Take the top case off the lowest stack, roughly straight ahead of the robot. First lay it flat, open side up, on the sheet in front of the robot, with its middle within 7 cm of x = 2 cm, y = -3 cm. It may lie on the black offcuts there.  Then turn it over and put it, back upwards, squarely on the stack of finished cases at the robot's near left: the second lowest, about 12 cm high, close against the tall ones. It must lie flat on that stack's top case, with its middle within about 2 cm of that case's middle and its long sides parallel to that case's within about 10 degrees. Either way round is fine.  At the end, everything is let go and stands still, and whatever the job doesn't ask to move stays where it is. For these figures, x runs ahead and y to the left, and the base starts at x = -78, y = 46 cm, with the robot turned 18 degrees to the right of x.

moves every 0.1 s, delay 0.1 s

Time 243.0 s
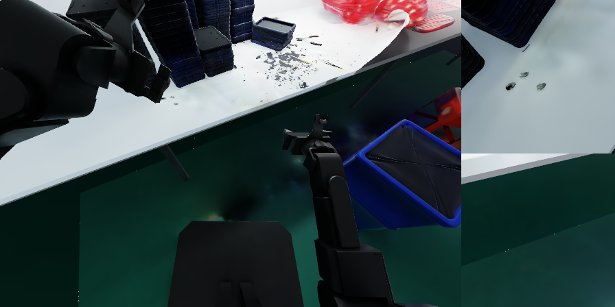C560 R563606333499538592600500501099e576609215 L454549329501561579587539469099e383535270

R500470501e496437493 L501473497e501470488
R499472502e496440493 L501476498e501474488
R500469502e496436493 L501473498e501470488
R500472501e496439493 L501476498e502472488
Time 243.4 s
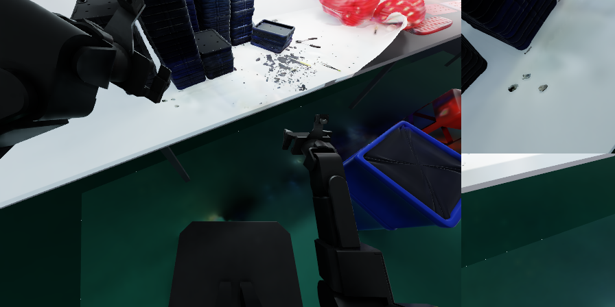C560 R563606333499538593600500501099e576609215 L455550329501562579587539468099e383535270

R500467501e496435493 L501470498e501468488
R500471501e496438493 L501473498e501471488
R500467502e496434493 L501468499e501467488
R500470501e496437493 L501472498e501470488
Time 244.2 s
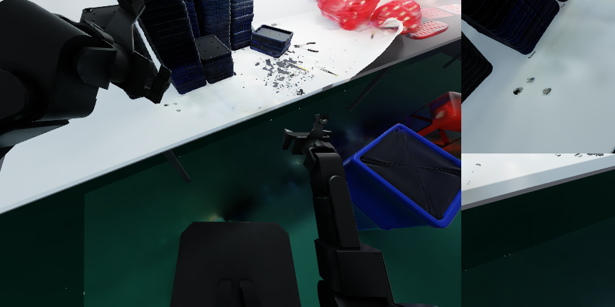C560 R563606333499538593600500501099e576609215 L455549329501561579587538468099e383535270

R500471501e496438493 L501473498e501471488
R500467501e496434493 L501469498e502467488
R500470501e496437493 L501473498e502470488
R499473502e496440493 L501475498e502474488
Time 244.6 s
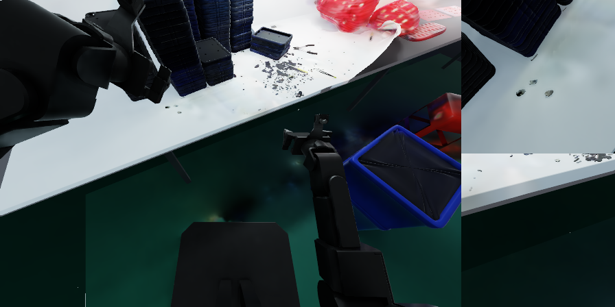C560 R563606333499538592600500501099e576609215 L455549329501561579587538469099e383535270

R500469502e496436493 L501473498e501470488
R500473501e496439493 L501475498e502472488
R500468501e496435493 L501470498e502468489
R500472501e496438493 L501473498e501470489
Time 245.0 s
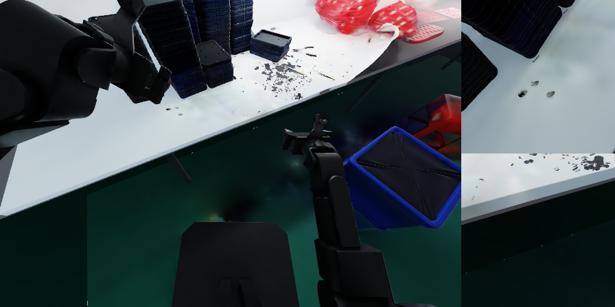C560 R563606333499538593600500501099e576609215 L455550329501562579587538468099e383535270

R500468501e496434493 L501468499e502467488
R500471501e496437493 L501472498e501470488
R499473502e496440493 L501475498e501473488
R500470501e496436493 L501472498e502470488
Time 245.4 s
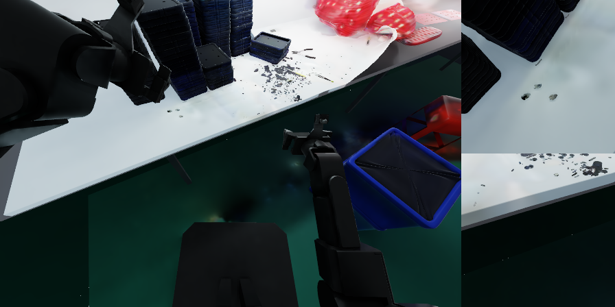C560 R563606333499538593600500501099e576609215 L455549329501561579587538468099e383535270

R500473501e496439493 L501476498e502472488
R500468501e496435493 L501470498e502468488
R500472501e496438493 L501473498e501471488
R500472502e496439493 L501474498e501472488
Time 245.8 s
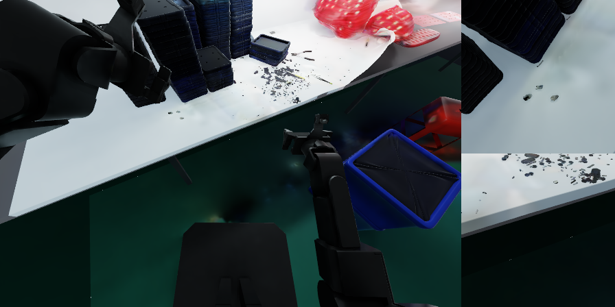C560 R563606333499538592600500501099e576609215 L455549329501561579587538468099e383536270

R500476501e496442493 L501477498e501475488
R500478501e496445493 L501480498e502478489
R500482501e496448493 L501483498e502480489
R500484500e496451494 L501481499e502479490
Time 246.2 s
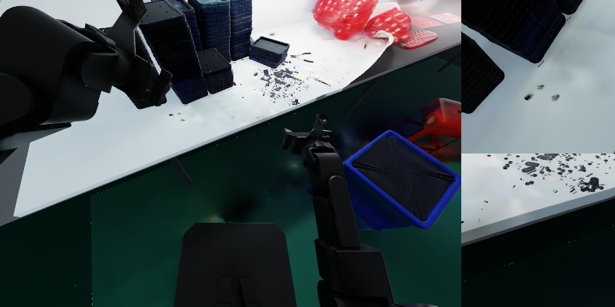C560 R563606334498536593600500502099e576609215 L454552329501562579587539468099e383537269

R500485499e496454494 L501480499e502479491
R500486499e497457494 L501480500e502480492
R500486499e497460495 L501482500e502481493
R500484500e497463496 L501483499e502481494
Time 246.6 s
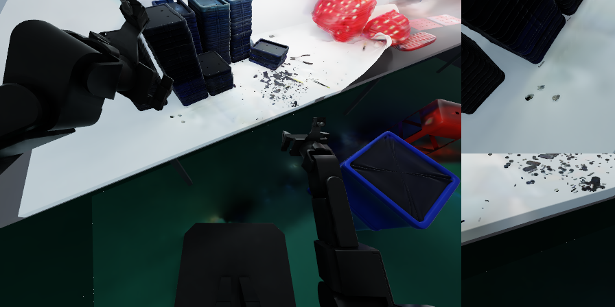C560 R563610334498537593600500502099e576609214 L454554328502562579586539468099e383540268

R500483500e497466496 L501483500e502482495
R501483500e498469497 L501483501e502482496
R501484500e498472497 L501484501e502483497
R500483500e498475498 L500484501e501483498
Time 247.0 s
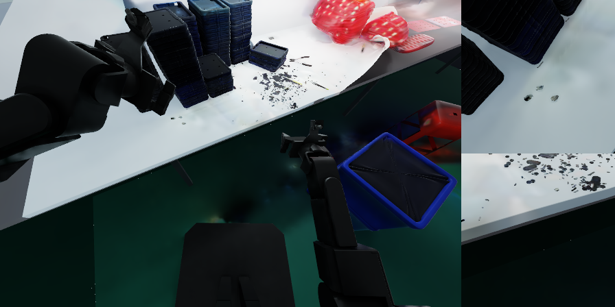C560 R563612334498537593600500502099e576609214 L455557328502562579586539468099e383542267

R499484500e498478499 L500484500e500483498
R499483500e498481499 L499484500e500483498
R500485500e499484499 L499486501e500486499
R500487500e499487499 L499489500e500489499
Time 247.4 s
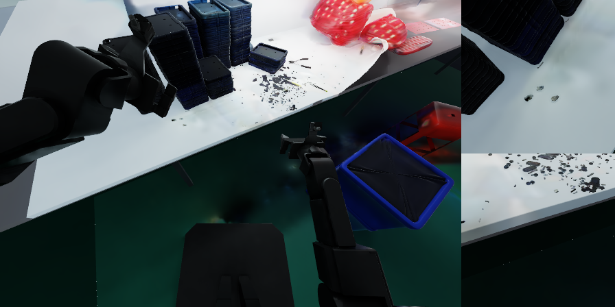C560 R563614334498538593600500502099e576609214 L455558328502562579586539467099e383543267

R500490500e499490500 L499492500e500492499
R499493500 L499495500
R499495500 L500498500
R499497500
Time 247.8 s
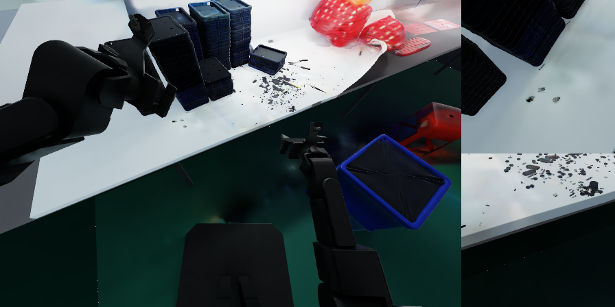C560 R563614334498538593600500502099e576609214 L455558328502562579586539467099e383543267

R499497500
R499497500
R499497500
R499497500
R500498501
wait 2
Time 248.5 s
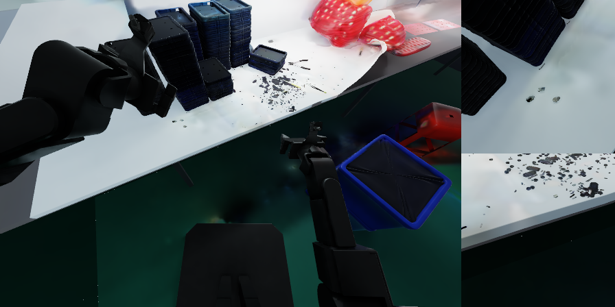C560 R563613334498538593600500502099e576609214 L455558328502562579586539467099e384543267

B504497502
B508493504
B511490505
B514488505
B516487505
B516487506
B516487506
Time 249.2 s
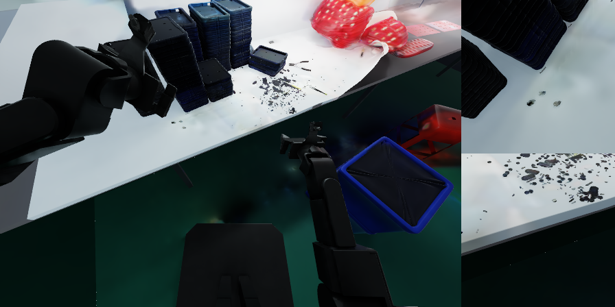C560 R563613334498538593600500502099e576609214 L455558328502562579586539468099e383543267

B516486506
B516486506
B516486506
B516486506
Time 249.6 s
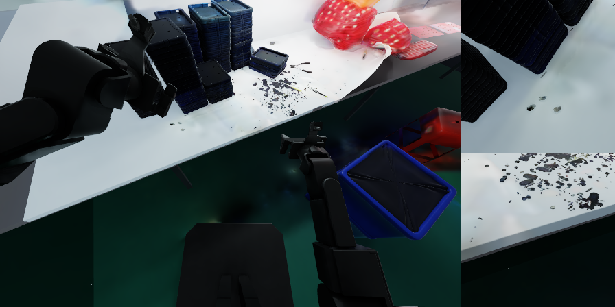C560 R563613334498538593600500502099e576609214 L455558328502562579586539468099e383543267

B516487506
B516487506
B516487506
B515487506
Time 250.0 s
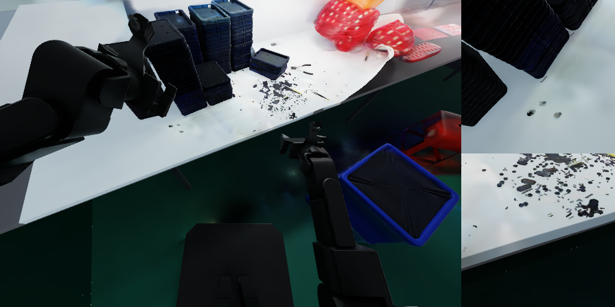C560 R563613334498538593600500502099e576609213 L455558328502562579586539468099e383543267

B515486506
B515486506
B516486506
B516487506
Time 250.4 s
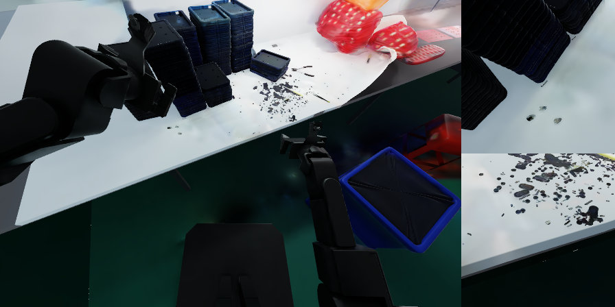C560 R563613334498538593600500502099e576609214 L455558328502562579586539468099e383543267

B516487506
B516487506
B516487506
B516486506
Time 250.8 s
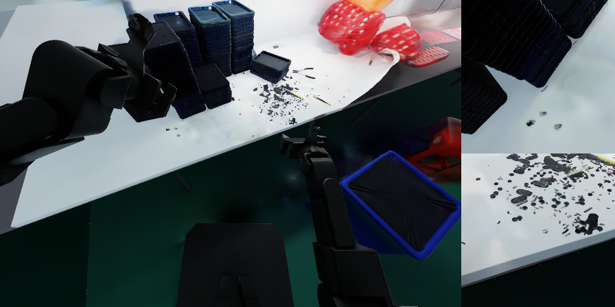C560 R563613334498538593600500502099e576609214 L455558328502562579586539468099e383543267

B516486506
B516486506
B516486505
B516487505
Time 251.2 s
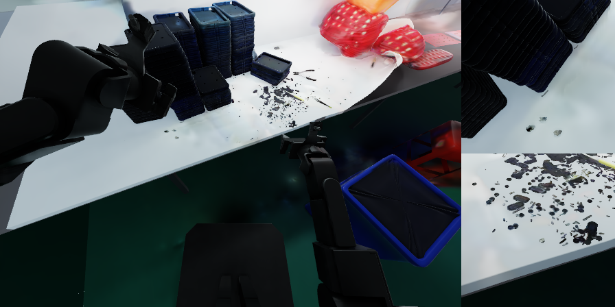C560 R563613334498538593600500502099e576609213 L455558328502562579586539468099e383543267

B515487506
B515487506
B515487506
B516487506
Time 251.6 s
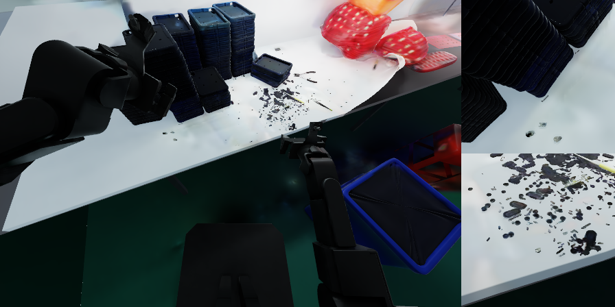C560 R563613334498538593600500502099e576609214 L455558328502562579586539468099e383543267

B516486506
B516486506
B516486506
B516486506
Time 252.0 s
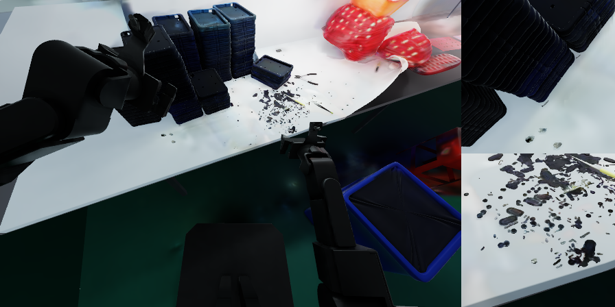C560 R563613334498538593600500502099e576609214 L455558328502562579586539468099e383543267

B516487506
B516487506
B516487506
B515487506
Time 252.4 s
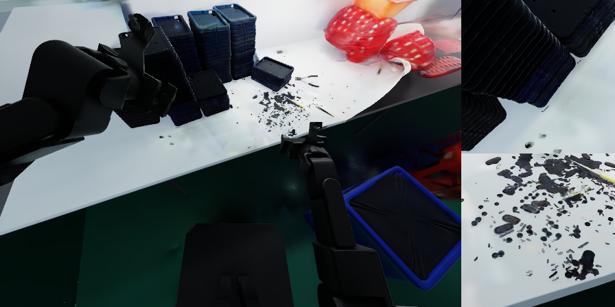C560 R563613334498538593600500502099e576609213 L455558328502562579586539468099e383543267

B515486506
B515486506
B516486506
B516486506
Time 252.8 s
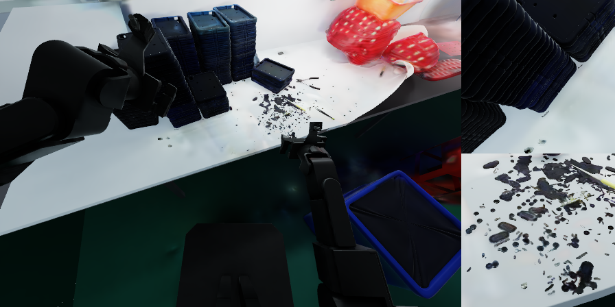C560 R563613334498538593600500502099e576609214 L455558328502562579586539468099e383543267

B516487506
B516487506
B516487506
B516486506
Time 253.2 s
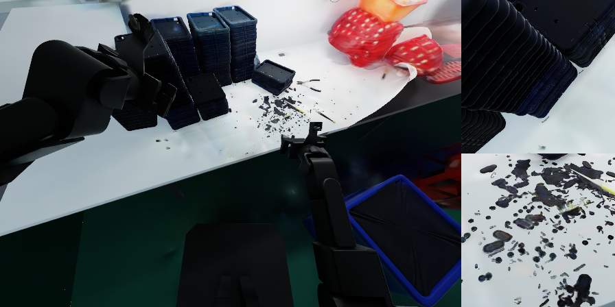C560 R563613334498538593600500502099e576609214 L455558328502562579586539468099e383543267

B516486506
B515486506
B515486506
B515487505
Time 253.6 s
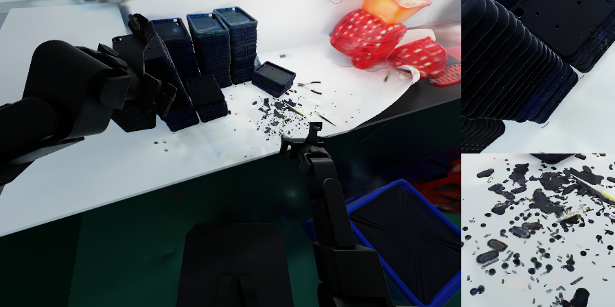C560 R563613334498538593600500502099e576609214 L455558328502562579586539468099e383543267

B516487505
B516487506
B516486506
B516486506
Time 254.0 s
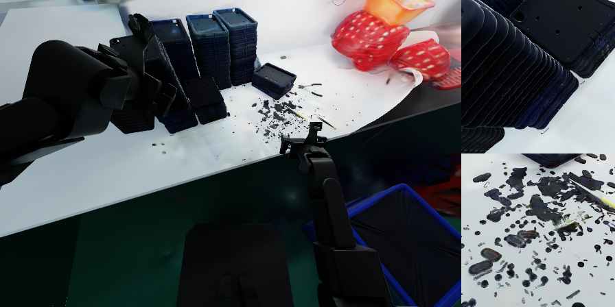C560 R563613334498538593600500502099e576609213 L455558328502562579586539468099e383543267

B516486506
B516486506
B516487506
B515487506
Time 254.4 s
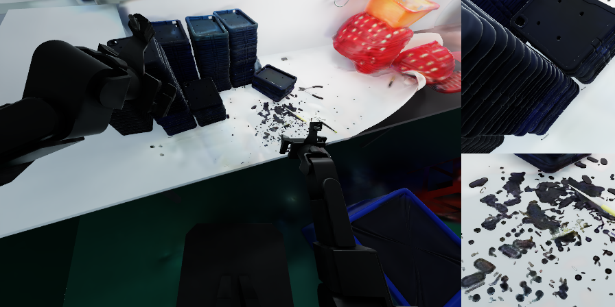C560 R563613334498538593600500502099e576609213 L455558328502562579586539468099e383543267

B515487506
B515486506
B515486506
B516486506
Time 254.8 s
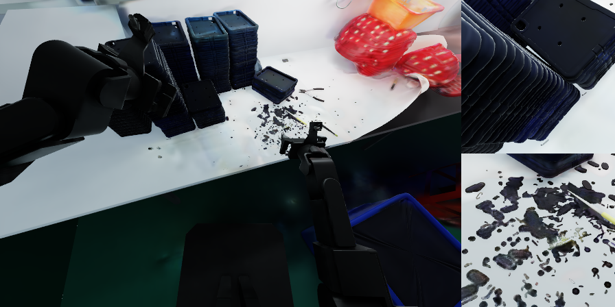C560 R563613334498538593600500502099e576609214 L455558328502562579586539468099e383543267

B516486506
B516487506
B516487506
B516487506
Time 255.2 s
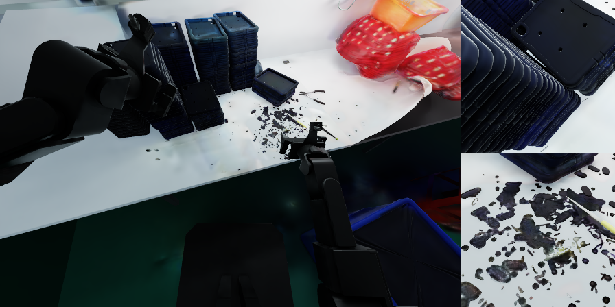C560 R563613334498538593600500502099e576609214 L455558328502562579586539468099e383543267

B516486506
B515486506
B515486506
B515486506
